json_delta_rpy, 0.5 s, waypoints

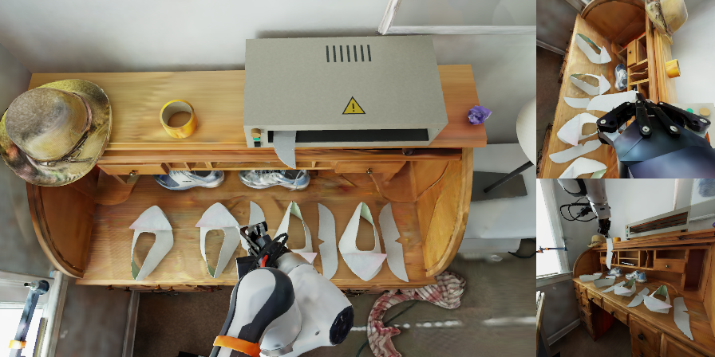R 501 -43 567, 50 63 -60, 69 13 71, 4. Camera 335 -145 1435, 34 8 -94, 16 -99 -2

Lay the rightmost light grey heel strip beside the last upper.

{"arm": {"position": {"x": 9.6, "y": 201.9, "z": -48.6}, "rotation": {"roll": -0.7, "pitch": 4.7, "yaw": -1.2}, "grip": 0.00}}
